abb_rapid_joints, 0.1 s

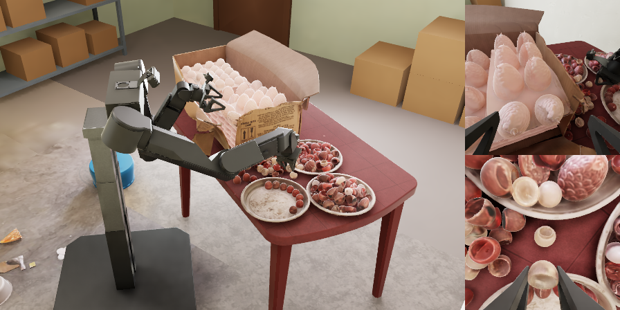R joints -61 -2 50 -39 -34 22 76, 612 2 67, 21 7 -98, 79 -60 12, 30. L joints 6 -8 6 142 9 2 -80, 360 240 264, 93 1 -37, 0 -100 -1, 99. Camera 172 -1542 1217, 11 82 -56, 99 -13 0
T_ROB_R: MoveAbsJ [-61.3,-1.6,50.2,-38.6,-33.7,21.8,75.6], vmax, fine, tool0;
T_ROB_R: g_MoveTo 29.7;
T_ROB_L: MoveAbsJ [5.7,-7.8,5.8,142.3,9.1,2.1,-80.1], vmax, fine, tool0;
T_ROB_L: g_MoveTo 99.3;

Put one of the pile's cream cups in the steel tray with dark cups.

T_ROB_R: MoveAbsJ [-60.7,-1.2,50.0,-39.8,-34.0,21.2,75.8], vmax, fine, tool0;
T_ROB_R: g_MoveTo 24.7;
